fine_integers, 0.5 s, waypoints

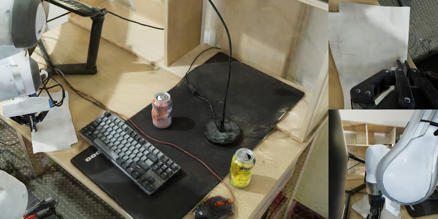R 327 375 28, -2 -1 -100, -83 56 1, 9. Camera -80 -572 995, 54 48 -69, 66 -75 0
32710,37454,2786,14669,-27511,-26,876

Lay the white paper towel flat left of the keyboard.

33470,38550,2127,14560,-27861,10,0
